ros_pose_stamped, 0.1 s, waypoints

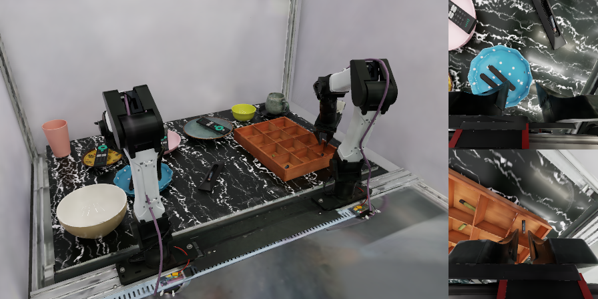R 226 -411 72, 22 -34 -91, -84 -54 0, 20. L 298 226 82, 25 -66 -70, -93 -37 2, 62. Camera -633 421 705, 78 -37 -51, -44 -90 0
right_pose: {position: {x: 0.2263, y: -0.4108, z: 0.0720}, orientation: {x: 0.858, y: -0.470, z: 0.182, w: 0.098}}
right_gripper: {position: 0.0204}
left_pose: {position: {x: 0.2976, y: 0.2259, z: 0.0818}, orientation: {x: 0.765, y: -0.516, z: 0.314, w: 0.222}}
left_gripper: {position: 0.0617}

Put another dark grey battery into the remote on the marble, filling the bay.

right_pose: {position: {x: 0.2263, y: -0.4108, z: 0.0620}, orientation: {x: 0.858, y: -0.468, z: 0.185, w: 0.099}}
right_gripper: {position: 0.0200}
left_pose: {position: {x: 0.2968, y: 0.2261, z: 0.0816}, orientation: {x: 0.766, y: -0.517, z: 0.313, w: 0.221}}
left_gripper: {position: 0.0616}
